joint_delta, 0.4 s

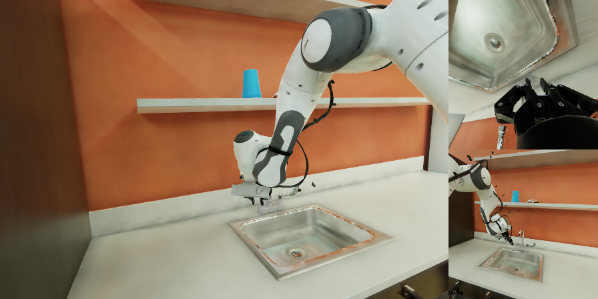R joints 8 36 -7 -107 -51 157 87, 713 -7 84, 38 -35 -86, 65 76 -2, 31. Camera -72 422 434, 93 -34 -13, -35 -94 -5

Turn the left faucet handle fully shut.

R598615466698539298680499
